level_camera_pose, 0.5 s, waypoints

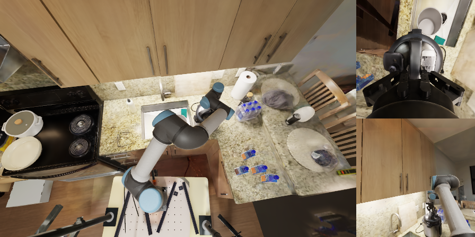R 270 1051 623, 1 100 0, -33 0 94, 28. Camera 1347, 0 89 45, 100 0 0
R567763406501600500467500594028

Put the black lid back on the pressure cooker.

R568764406501600500467500595000
